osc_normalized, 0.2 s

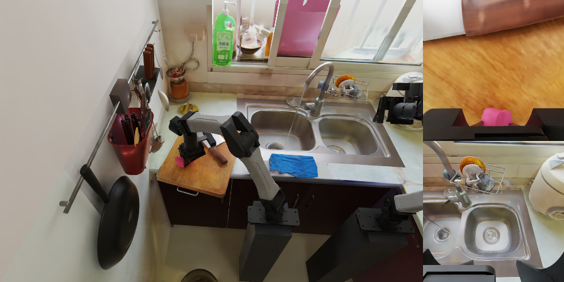R 334 -224 242, 76 -3 -65, -2 -100 2, 73. L 218 600 39, 1 -1 -100, -87 -49 0, 29. Camera -446 426 963, 65 5 -75, 7 -100 0

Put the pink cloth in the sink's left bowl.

[0.000, 0.000, 0.000, 0.000, 0.000, 0.000, -0.98, 0.000, -0.001, 0.070, 0.030, -0.015, 0.001, 1.00]
